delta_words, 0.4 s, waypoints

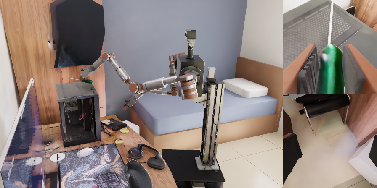R -176 1043 2449, -74 67 2, 4 2 100, 72. L -456 541 1835, -71 65 26, 34 -1 94, 23. Base. Camera 988, 0 34 94, 100 0 0

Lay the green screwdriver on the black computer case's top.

R right 0 tipaway 0 L left 13 down 30 away 27 cw 2 close 11 B500500499
